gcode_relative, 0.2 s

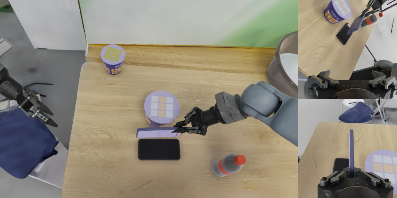R 395 -171 147, -3 66 -75, 100 1 -3, 11. L 402 197 242, -38 -65 -66, -61 -36 71, 102. Camera 154 7 907, 43 -12 -90, -6 -99 10

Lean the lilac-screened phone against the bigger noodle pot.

T1 G91 G1 X12.1 Y-11.5 Z-27.2 A-0.8 B2.4 C-1.7 S0.0
T2 G91 G1 X-0.1 Y-0.6 Z0.3 A-0.2 B0.0 C0.1 S103.2
